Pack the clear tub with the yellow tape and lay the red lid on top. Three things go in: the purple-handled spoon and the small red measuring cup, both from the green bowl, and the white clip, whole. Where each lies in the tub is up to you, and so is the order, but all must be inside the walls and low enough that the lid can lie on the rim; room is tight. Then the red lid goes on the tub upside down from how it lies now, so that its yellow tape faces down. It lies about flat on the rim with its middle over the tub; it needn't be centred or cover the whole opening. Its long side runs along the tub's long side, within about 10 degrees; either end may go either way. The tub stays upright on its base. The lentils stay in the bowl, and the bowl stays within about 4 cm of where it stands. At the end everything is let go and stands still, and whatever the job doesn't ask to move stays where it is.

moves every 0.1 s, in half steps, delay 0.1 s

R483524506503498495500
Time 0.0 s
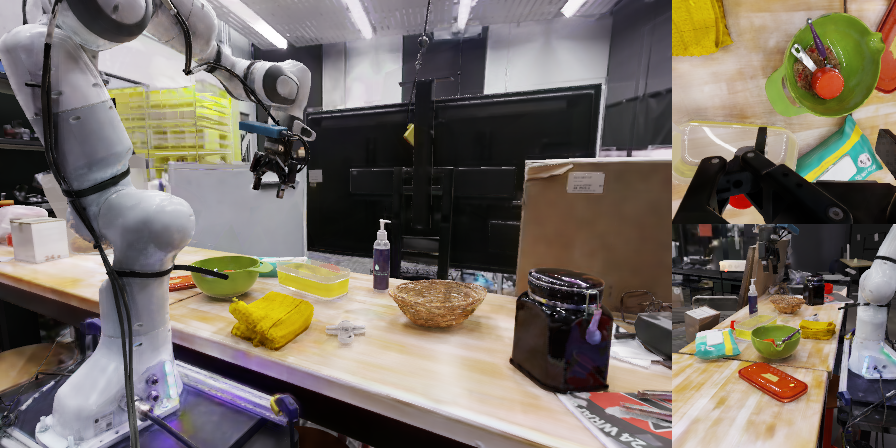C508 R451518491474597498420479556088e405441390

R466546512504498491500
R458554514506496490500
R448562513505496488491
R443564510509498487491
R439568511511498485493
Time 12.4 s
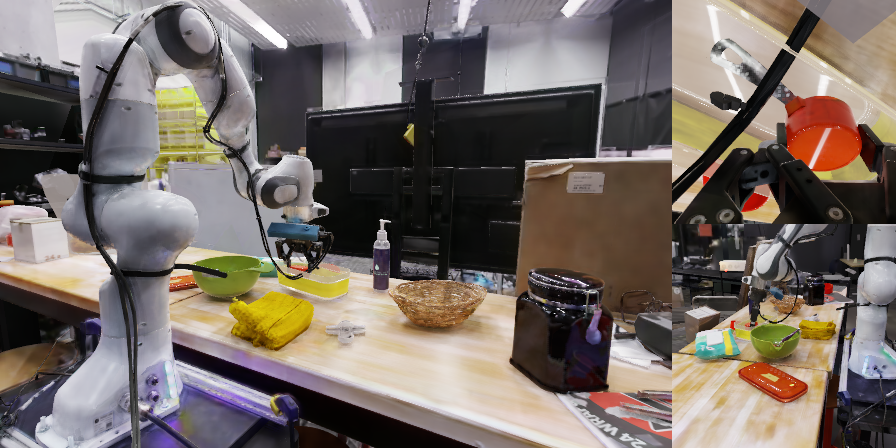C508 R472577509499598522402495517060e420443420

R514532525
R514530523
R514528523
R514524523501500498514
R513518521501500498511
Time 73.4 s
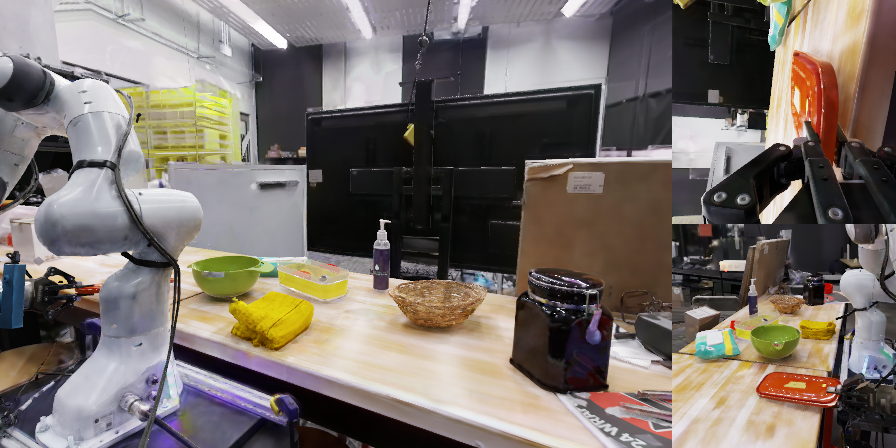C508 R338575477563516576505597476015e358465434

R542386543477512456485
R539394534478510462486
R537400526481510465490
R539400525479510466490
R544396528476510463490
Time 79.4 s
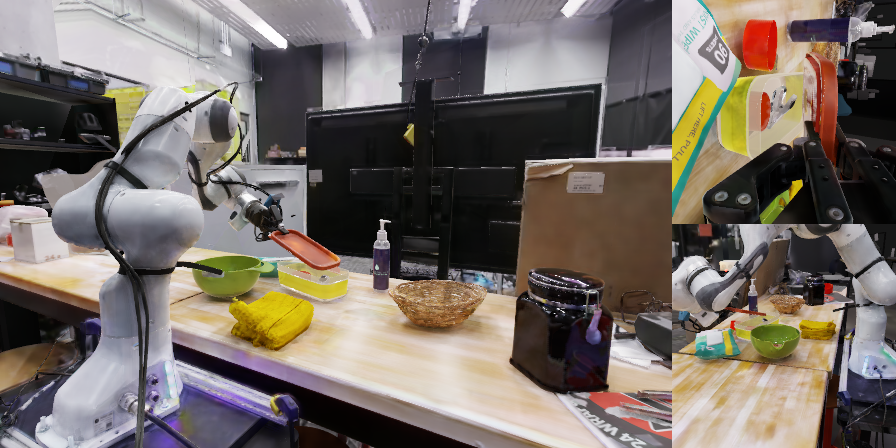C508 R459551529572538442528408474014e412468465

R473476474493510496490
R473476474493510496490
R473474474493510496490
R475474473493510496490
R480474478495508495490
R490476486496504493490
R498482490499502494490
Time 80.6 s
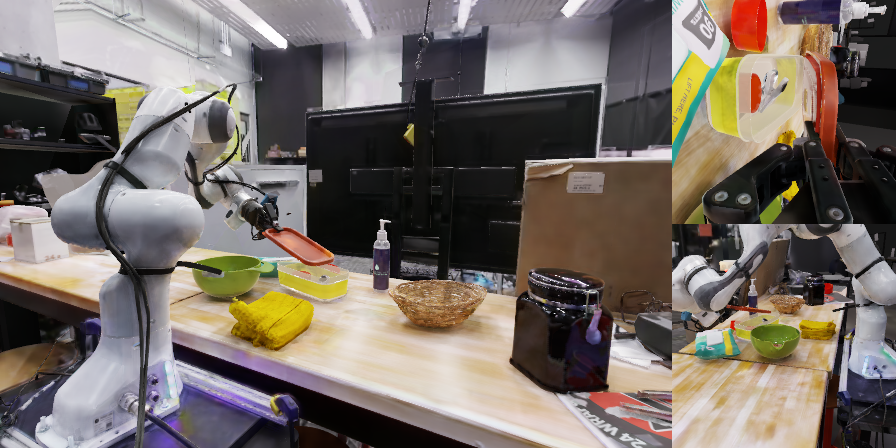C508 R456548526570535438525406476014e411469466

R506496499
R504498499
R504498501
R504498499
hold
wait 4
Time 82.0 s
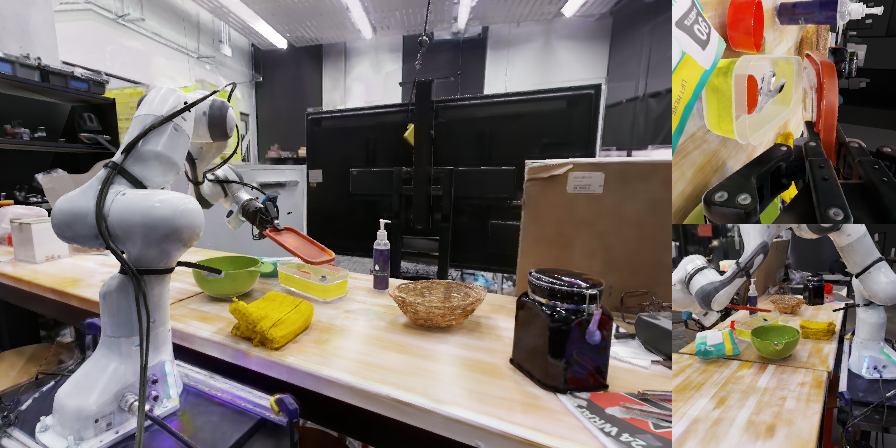C508 R456547525570535438525406476014e411468465

hold
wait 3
R504510493
R509520485500502500490
R508536484
R507548486
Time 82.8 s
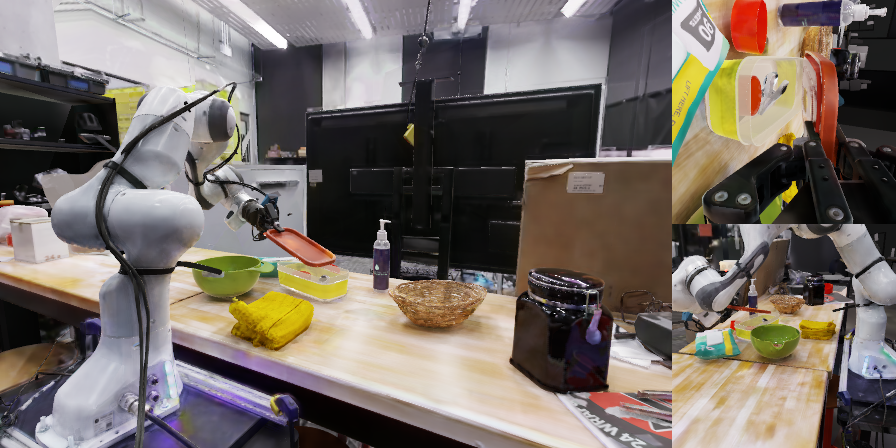C508 R457550525570535438526406476014e411468465

R504554491
R499554494
R498552499
R497546503
R495548505
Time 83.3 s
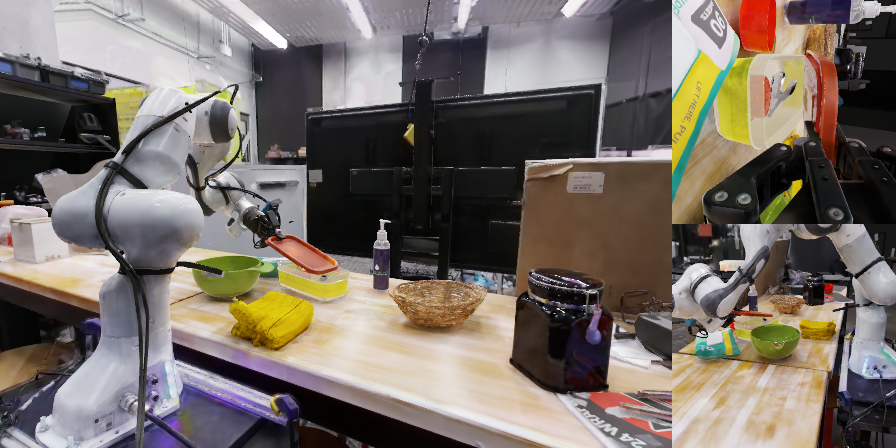C508 R458554523571534438524406477014e412469466

R495550505
R495554505
R496556507
R496556507
R496558507503504503490
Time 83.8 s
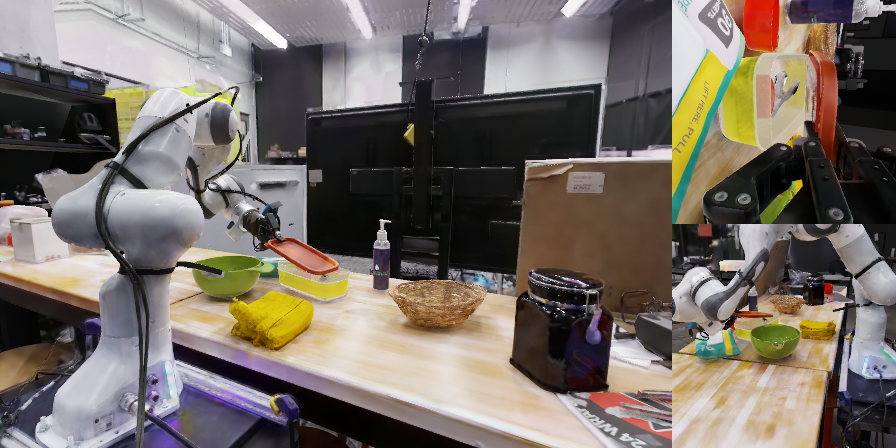C508 R457556522571533438523406477014e412470467

R496556509503504505490
R496554509503504505540
R496550509503502505540
R496546509503504505540
R496530501500506502540
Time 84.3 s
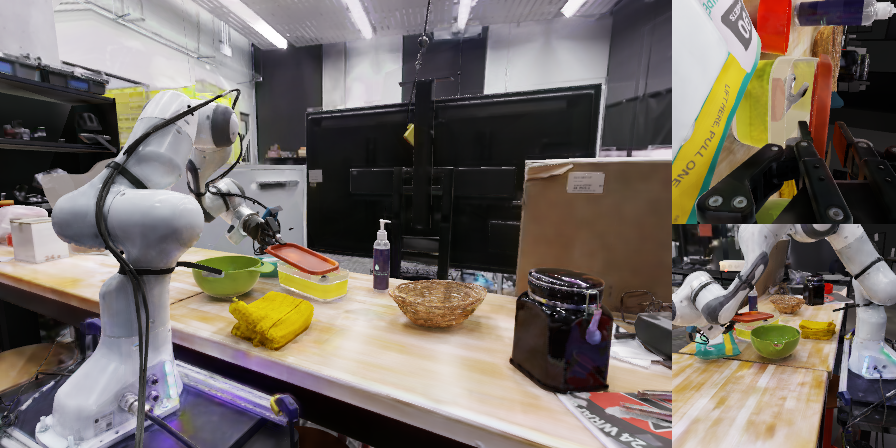C508 R458561523572534439525406477034e412471468

R496520501500506502532
R494516501502506501523
R494514501502506501513
R497510503
R499506504
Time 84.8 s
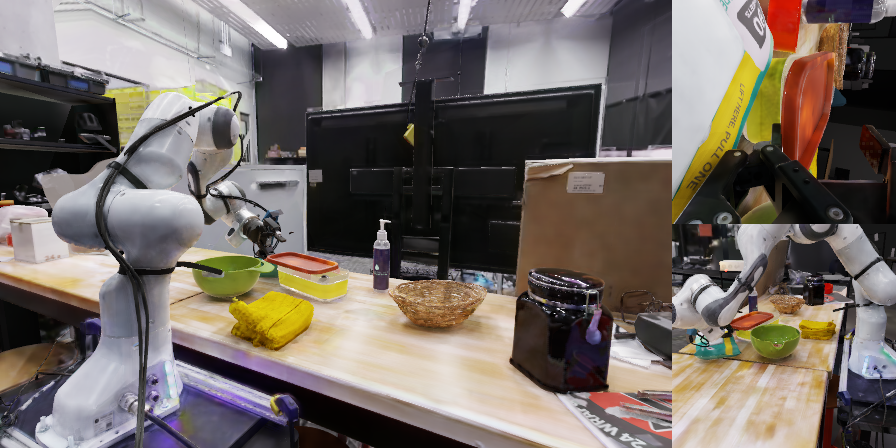C508 R457563523570535438525406475066e412473469

R501504504
R500500502
hold
R498496499
R497496497
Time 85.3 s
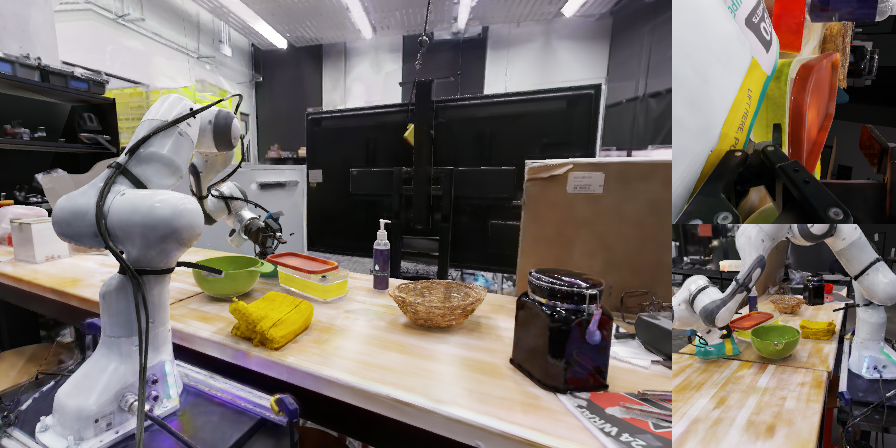C508 R457564524569536437525407475066e412474469

R497496497
R497496497
R497496497
R497496497
R499496496
R499496496
R501496498
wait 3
R485490514
R466482529
R453468543
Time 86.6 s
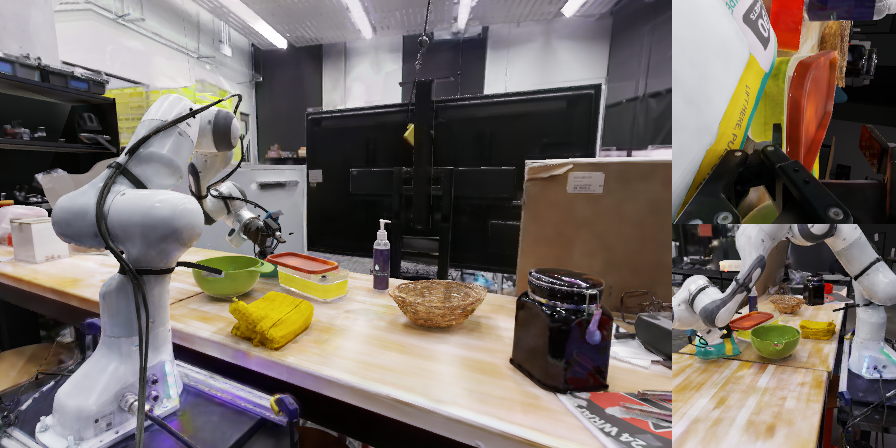C508 R456562524570535437524406475066e411474469

R445462553
R458436545502500510520
R473414533506500515520
R487400524509500518518
R495392514511500518508
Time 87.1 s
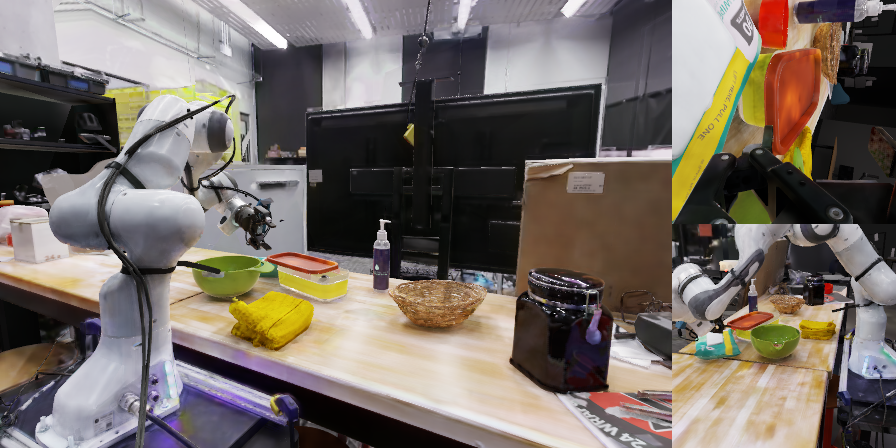C508 R448550531569538439526408472087e408473469

R497420505508500515500
R498454500503500512500
R501486498500498508500
R502504500498498507500
R504508499
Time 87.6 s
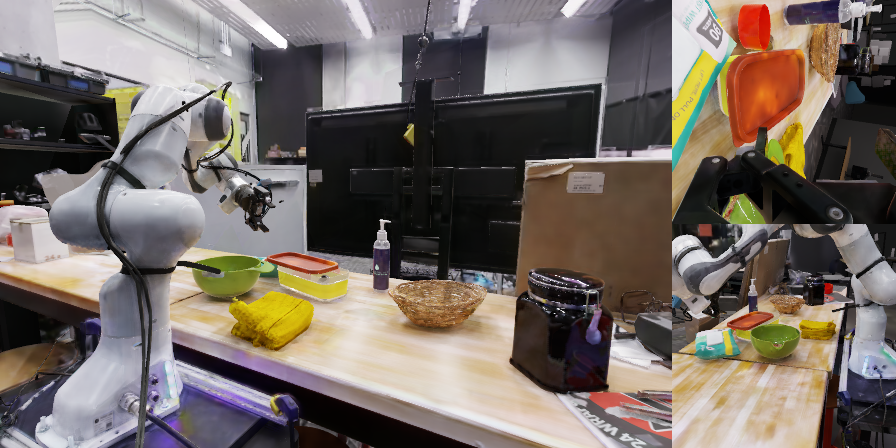C508 R448539532567544440530410468087e408468465

R504508499
R504506499
R502504501
hold
hold
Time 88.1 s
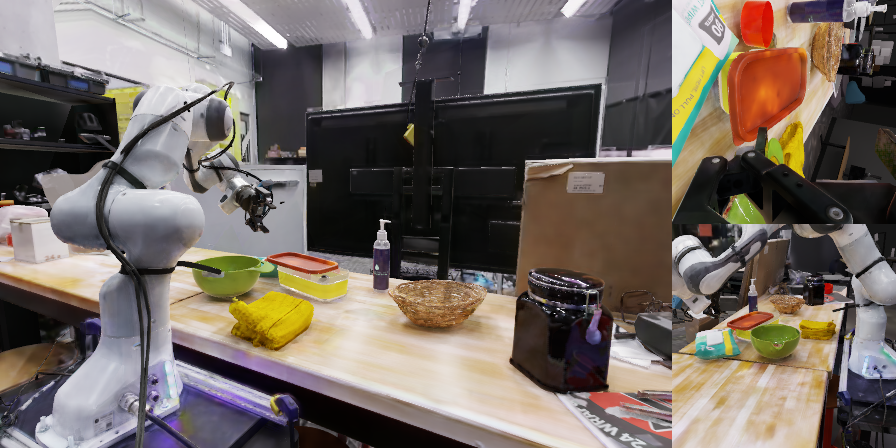C508 R448540531566545440533411469087e409467465

hold
hold
hold
hold
hold
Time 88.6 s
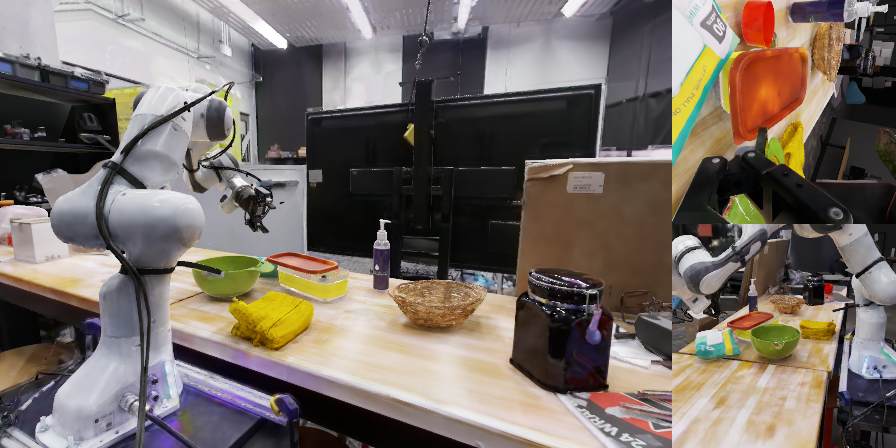C508 R448540531566545440533411469087e409467465

hold
hold
hold
hold
hold
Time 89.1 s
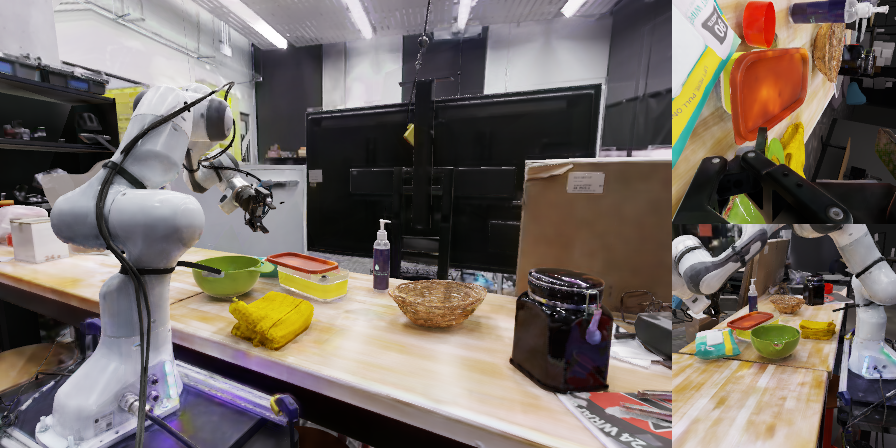C508 R448540532566545440533411469087e409467465

hold
hold
hold
hold
hold
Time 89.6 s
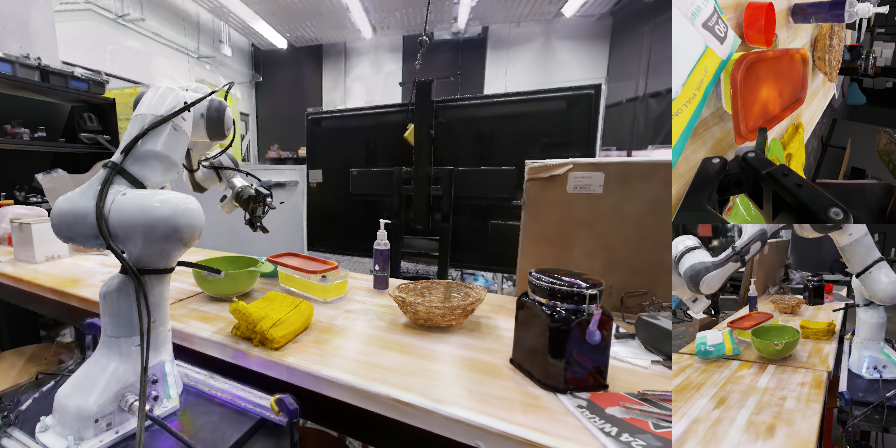C508 R448540532566545440533411469087e409467465

done
